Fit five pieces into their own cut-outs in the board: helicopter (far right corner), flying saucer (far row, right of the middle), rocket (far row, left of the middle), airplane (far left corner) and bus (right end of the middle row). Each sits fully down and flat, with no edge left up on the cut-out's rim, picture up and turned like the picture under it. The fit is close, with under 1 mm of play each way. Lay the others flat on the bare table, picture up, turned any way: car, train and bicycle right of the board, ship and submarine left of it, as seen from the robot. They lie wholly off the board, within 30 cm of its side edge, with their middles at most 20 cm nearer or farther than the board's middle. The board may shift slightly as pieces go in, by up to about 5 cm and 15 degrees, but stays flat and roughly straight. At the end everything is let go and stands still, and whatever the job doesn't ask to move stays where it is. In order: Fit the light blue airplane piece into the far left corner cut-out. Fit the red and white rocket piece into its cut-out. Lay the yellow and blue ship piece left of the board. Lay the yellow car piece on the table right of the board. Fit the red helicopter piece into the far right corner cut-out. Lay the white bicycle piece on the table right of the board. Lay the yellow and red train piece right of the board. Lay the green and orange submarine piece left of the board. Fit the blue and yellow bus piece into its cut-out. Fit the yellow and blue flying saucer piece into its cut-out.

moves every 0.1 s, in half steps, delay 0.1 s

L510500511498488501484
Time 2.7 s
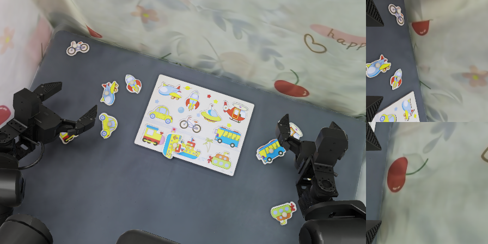C576 R583721310514557581598501482108e562717190 L439725327545557569583501445108e402712207

L520500523496478501484
L547510541494462500460
L559528556490448501466
L563550538495468497476e588532530
L545572521499490496491
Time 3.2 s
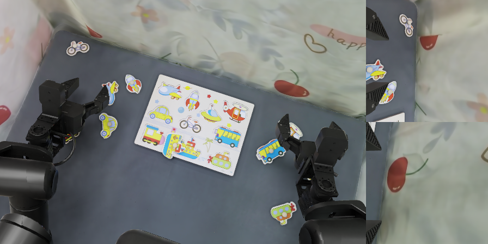C576 R583721310514557581598501482108e562717190 L447731337520561576597500475066e416719215

L504582501496496499500
L503560495
L501528496
L503512495e484496497
Le484498501
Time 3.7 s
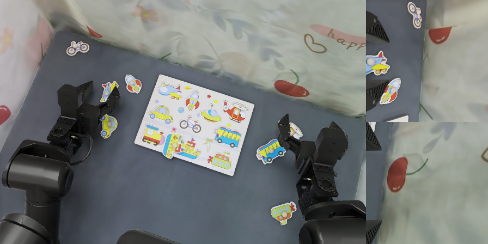C576 R583721310514557581598501482108e562717190 L447743337519563576597500476064e418719211

L496502499
L496502501
hold
hold
hold
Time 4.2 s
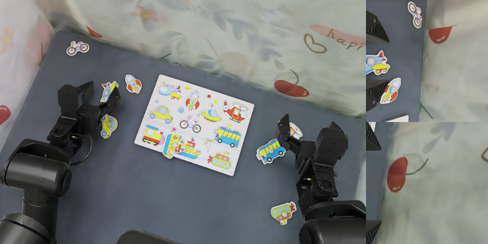C576 R583721310514557581598501482108e562717190 L447743337519563575597500476064e417718211

hold
L499516498500498500463
L499530498501498502463
L502542493498500501472
L503538495498500501490e466488492
L501522496498500501469e468490498
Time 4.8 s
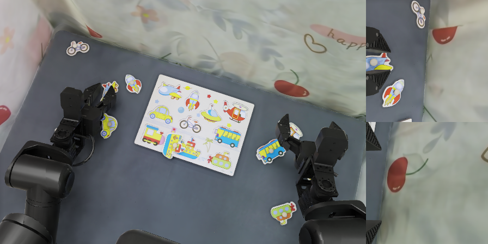C576 R583721310514557581598501482108e562717190 L447748338518562576597500478029e416718209

L498510494498502501471
L501502497500502500480
L501502497500500500488
L501502497500500500488
L501502497500500500488
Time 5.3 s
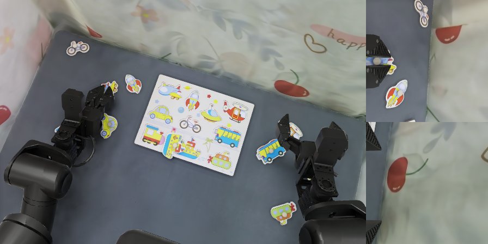C576 R583721310514557581598501482108e562717190 L447750337518563576597500477013e412717209

hold
hold
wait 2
L504482499
L504464501
L545448508
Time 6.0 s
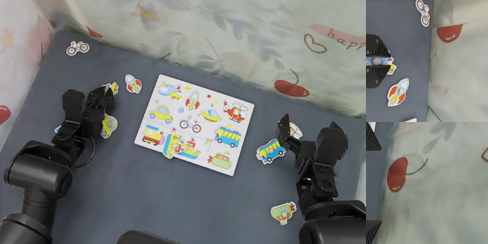C576 R583721310514557581598501482108e562717190 L448748336518564575597500477013e412717211

L584444512e532520552
L608458508503522497490e486508566
L596476508502544499490
L566492508501558502490
L555494507502568499490
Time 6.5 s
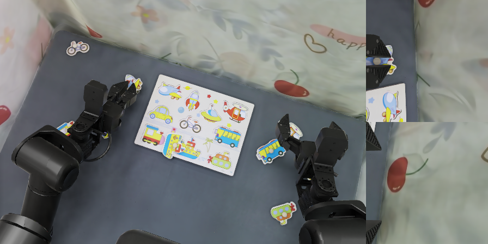C576 R583721310514557581598501482108e562717190 L470741336538563568588499452013e405715226

L539498508503570501490
L539502504501572502490
L542502505501572502490
L540504508501570504490
L541504509503570501490
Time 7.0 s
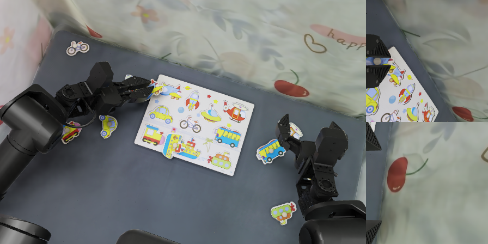C576 R583721310514557581598501482108e562717190 L482740336572563529538499408013e387701251

L543502509503570501490
L541506509501568502490
L544504511502568499490
L540510512502558499490
L534514514502548499490
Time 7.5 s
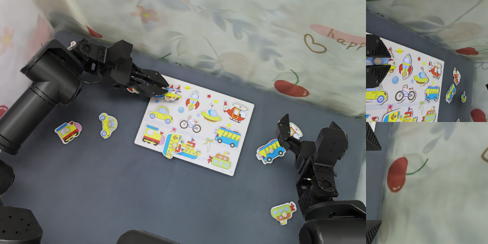C576 R583721310514557581598501482108e562717190 L492742335577562486482500402013e396696273

L519518513500526500490
L508522512500510500490
L500516506
L501502504
L501494504
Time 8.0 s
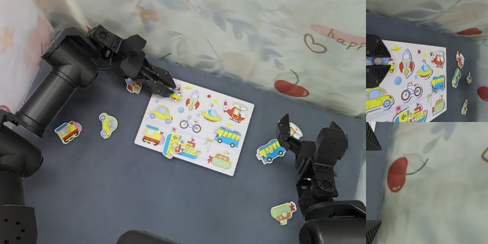C576 R583721310514557581598501482108e562717190 L495747336573562472464500407013e410695282

L501494504
L501496504
L501496504
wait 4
L495500504
L491500505
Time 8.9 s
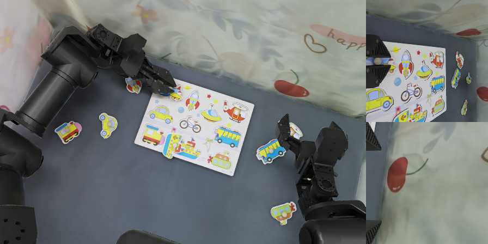C576 R583721310514557581598501482108e562717190 L495747336573562472464500407013e410695282

L493500504
L497500503
L499502503
hold
L500504500
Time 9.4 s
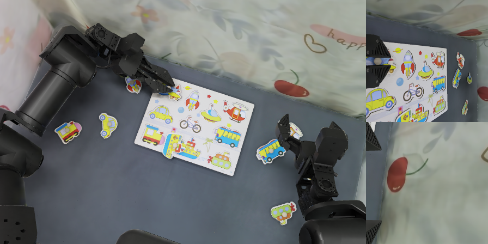C576 R583721310514557581598501482108e562717190 L495747337573562472464500407013e411695282

L500506500
L501506502
L501506502
L501506502
L500506500
